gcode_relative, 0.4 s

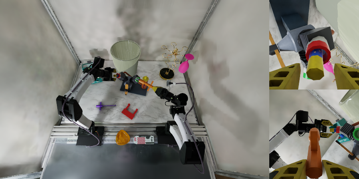R 225 -156 306, 48 87 14, 61 -22 -76, 18. L 382 124 234, 44 -55 -71, 84 -3 54, 42. Camera -172 -11 952, 51 -2 -86, 0 -100 2

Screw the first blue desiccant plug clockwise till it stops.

T1 G91 G1 X0.0 Y0.0 Z0.0 A0.0 B0.0 C0.0 S0.0
T2 G91 G1 X0.2 Y-0.7 Z0.0 A0.8 B-0.6 C-0.2 S35.9
